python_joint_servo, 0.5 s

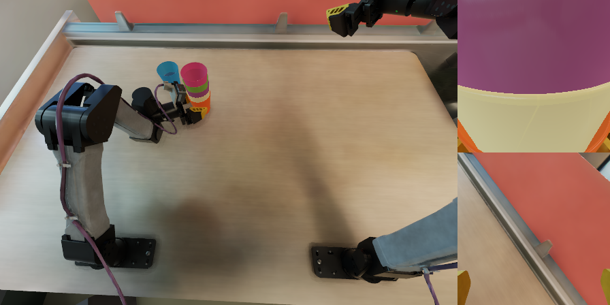R joints -2 108 104 -18 -36 -46, 544 -231 340, 77 57 -29, 63 -58 52, 93. L joints -4 142 64 75 61 2, 480 128 45, 41 -91 -3, -91 -41 1, 67. Camera 55 5 559, 41 3 -91, 4 -100 -1
right.servo_j([-0.038, 1.882, 1.816, -0.309, -0.636, -0.804])
right.gripper.move(0.093)
left.servo_j([-0.076, 2.484, 1.124, 1.301, 1.073, 0.036])
left.gripper.move(0.067)

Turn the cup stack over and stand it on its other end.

right.servo_j([-0.030, 1.893, 1.809, -0.261, -0.648, -0.819])
left.servo_j([-0.076, 2.447, 1.111, 1.278, 1.073, 0.036])
left.gripper.move(0.061)
